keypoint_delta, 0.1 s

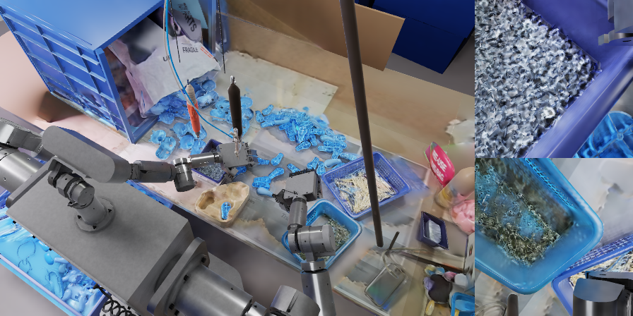R 216 1036 549, 28 95 -14, -60 6 -80, 81, tips -59 -47 147, -84 -141 146, -59 -159 143, -6 -90 64. L -16 1182 785, -22 97 8, 70 9 71, 82, tips -61 67 139, -75 157 130, -54 185 130, -11 105 32. Camera 1211, -1 82 58, 100 1 0

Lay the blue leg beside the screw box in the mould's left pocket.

R500500500503500504497500496t500500500i500500500m500500500r500500500 L500502501501501503495499496t500500500i500499500m500500500r500500500
